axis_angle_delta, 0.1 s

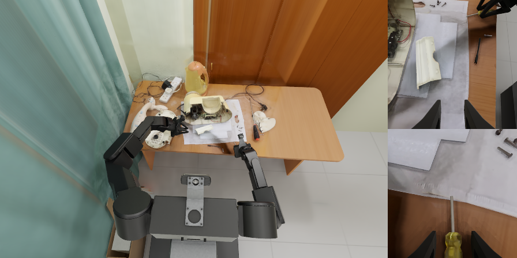R 503 -240 16, 68 22 -70, 32 -95 0, 33. L 540 72 127, 15 -80 -58, -98 -18 0, 22. Camera -139 -5 1194, 54 3 -84, 4 -100 0

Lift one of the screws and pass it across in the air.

right position: 0.0 0.0 0.3; rotation: 0.32 -0.95 -0.03 0.2; gripper: 3.4
left gripper: 2.2
